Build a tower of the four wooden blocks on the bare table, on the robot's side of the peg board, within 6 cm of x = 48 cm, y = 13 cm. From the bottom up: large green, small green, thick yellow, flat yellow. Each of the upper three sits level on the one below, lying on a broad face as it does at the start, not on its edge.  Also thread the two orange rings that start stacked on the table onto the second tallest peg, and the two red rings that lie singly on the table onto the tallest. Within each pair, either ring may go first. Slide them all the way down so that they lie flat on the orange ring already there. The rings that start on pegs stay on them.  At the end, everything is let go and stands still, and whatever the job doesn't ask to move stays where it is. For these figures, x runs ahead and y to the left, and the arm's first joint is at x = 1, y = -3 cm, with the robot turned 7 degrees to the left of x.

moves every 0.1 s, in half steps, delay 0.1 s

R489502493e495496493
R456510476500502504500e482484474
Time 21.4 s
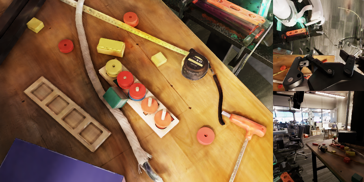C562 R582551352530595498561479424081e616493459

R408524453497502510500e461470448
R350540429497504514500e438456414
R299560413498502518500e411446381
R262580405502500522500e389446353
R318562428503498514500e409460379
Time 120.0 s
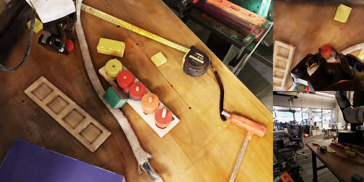C562 R457633350500600500531500595036e544505401

R494498499500500500465
R496498500500500500465
hold
hold
hold
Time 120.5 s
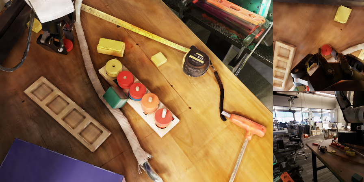C562 R457633350500600500531500595036e545505401

hold
R502500500
R502502500
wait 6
R502468500500502500490
R502436500500504500490
R526406480500514498490
R554382465500524498490
R577402447500526498490
R594430439500524498490
R600460439500522498490
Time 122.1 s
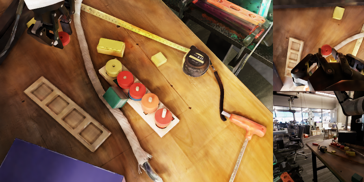C562 R460619344499600500540501592036e550501402

R582484464502518498490
R579490469502518498490
R579488467502518498490
R586482460500518500490
R575482469500514500490
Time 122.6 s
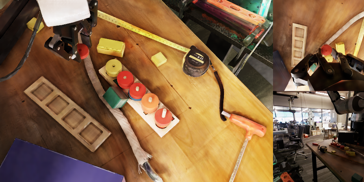C562 R472616333500600500549500587036e555498400

R577480467500516500490
R580480465500518500490
R586480460502520500490
R571482471502514500490
R573482469502514500490
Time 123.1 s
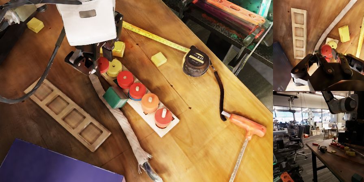C562 R484615323501600499557500582036e560497398

R575482467502516500490
R584480462502520500490
R571482475502516500490
R575482473502514502490
R575482471504516502490
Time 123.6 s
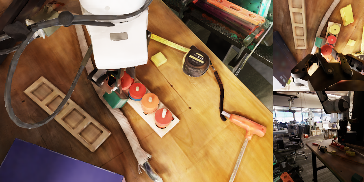C562 R495613313501600499563500577036e563496396

R582480466504518502490
R567482476504514502490
R562488480504514502490
R552494485504514502490
R548498486504512502490
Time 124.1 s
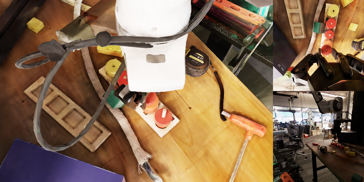C562 R506612304501600498570500572036e566496395

R546500486504512502490
R539500490504510502490
R529502495504508502490
R520508502504504502490
R512514505
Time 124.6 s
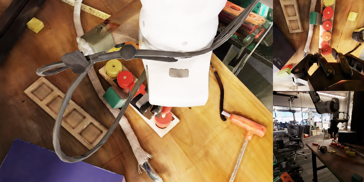C562 R513612300502600498574500568036e568496393

R509518507
R510520505
R510522503
R508518501
R506512499501502506490
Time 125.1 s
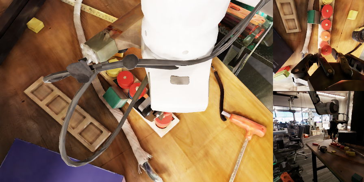C562 R514615300503600500574498567036e567496392

R504508498499502506490
R502504498499502506490
R502502498499502506490
R502502500499502506490
R500500500499502506490
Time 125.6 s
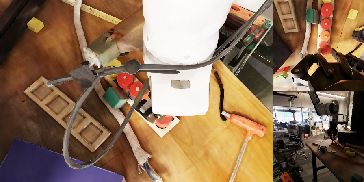C562 R514616300503600501574498567036e567497392

R500502500
hold
R502502504
R500502504
R500502504
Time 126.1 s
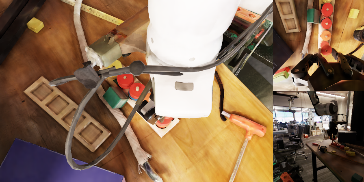C562 R514616299501600500575499567036e567497392

R500502504
R500502504
hold
hold
R500500502
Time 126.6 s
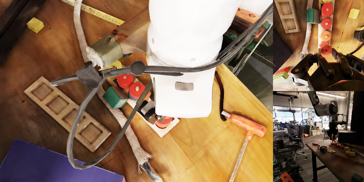C562 R514617300500600500575500567036e567497392

hold
R500502502
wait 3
R500502500
hold
hold
R500504500
R500506500
R500508500
R500514500
R498518500
R498518498
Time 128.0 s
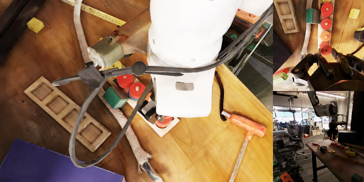C562 R515618300500600500575500567036e567497391

R498520498
R498522496
R498520496
R498520496
R498522496
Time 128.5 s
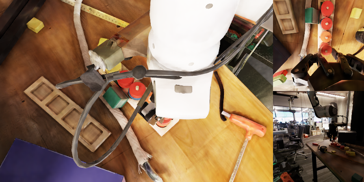C562 R515621301500600500575500567036e567497391

R498520496
R498518496
R497514494
R497512494
R497510494
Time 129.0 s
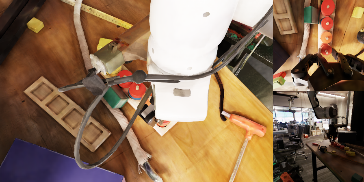C562 R515623301500600500575500567036e566498390

R499508494
R499508494
R499506494
R497506494
R497506494
R497506494
R497504494
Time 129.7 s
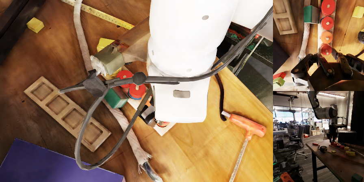C562 R515624301500600500575500567036e566498390

R497500494
R497498494
R498498496
hold
hold
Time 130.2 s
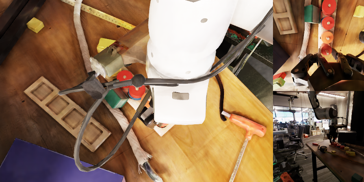C562 R514624300500600500575500567036e566499389

hold
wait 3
R502500502500500500524
R502500502500500500524
R502500502500500500524
R500500502500500500517
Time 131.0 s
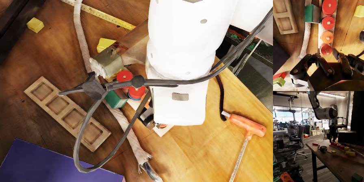C562 R514624300500600500575500567046e566499389

R500500502500500500509
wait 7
R500480502
R500462502
R500456502496516500500
R500454504492532499500
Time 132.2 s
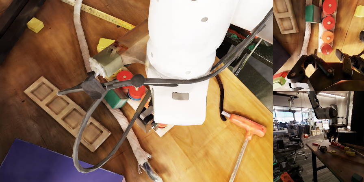C562 R514623299499600499575501566060e566499389

R499460510488544499500
R503466514486550499500
R502474516482552498500
R502478518480554500500
R500480520480554500500
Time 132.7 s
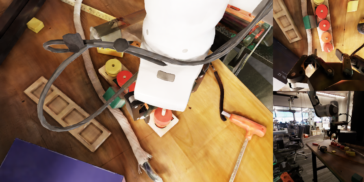C562 R511618300497600494590505543060e568496393

R498480522480554500500
R494480524480554500500
R490482525478554500500
R487484529478554500500
R485486531480554500500
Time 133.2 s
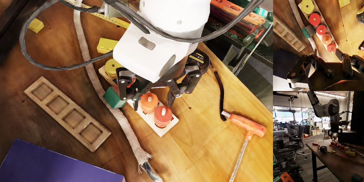C562 R507615303492599486599510510060e570493397

R485488531480554500500
R487488529480554500500
R487488527480552500500
R487488527480552500500
R485488529480552500500
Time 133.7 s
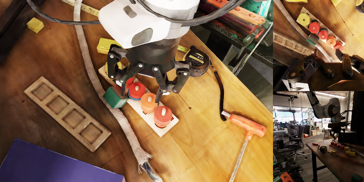C562 R501615307485597480597510476060e571492399

R483488531480554500500
R481490532482552502500
R481492532482552502500
R485496529482552502500
R490498525482552502500
